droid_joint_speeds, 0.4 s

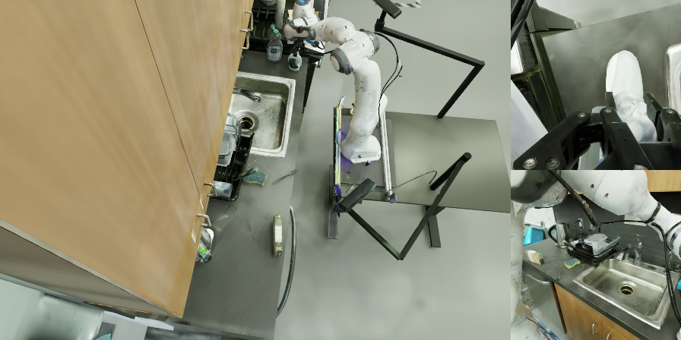R joints -31 19 -29 -109 10 124 -44, 330 -519 254, -2 0 -100, 35 94 -1, 33. Camera 508 1063 1856, 1 -45 -89, -100 -4 1

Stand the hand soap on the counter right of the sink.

[0.00, 0.00, 0.00, 0.00, -0.01, 0.00, 0.02, 1.00]
